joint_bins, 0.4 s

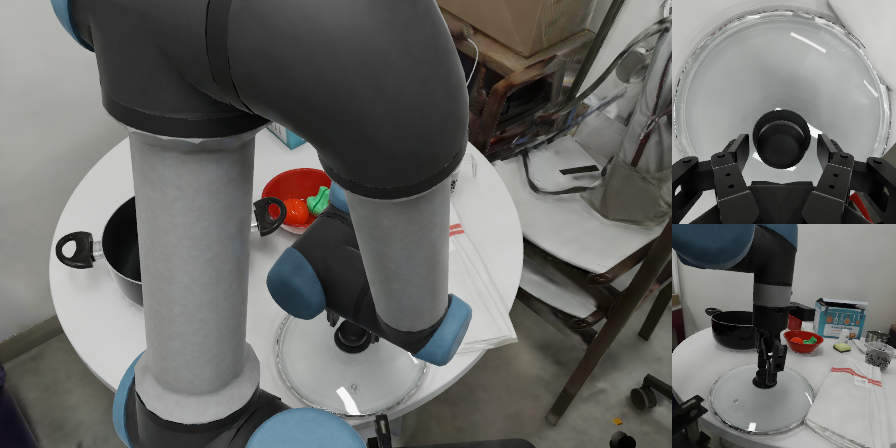R joints -228 -77 151 -163 -90 -6, 304 -134 64, 0 1 -100, -66 -75 0, 60. Camera -199 30 851, 67 -18 -72, -26 -97 0

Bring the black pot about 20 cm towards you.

154 84 107 193 128 154 181
